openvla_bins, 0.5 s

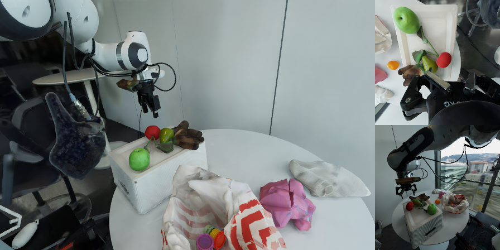R -171 -45 853, 8 90 43, -65 -28 71, 88. Camera 596, -8 -90 -43

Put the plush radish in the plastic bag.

127 155 143 130 147 138 255
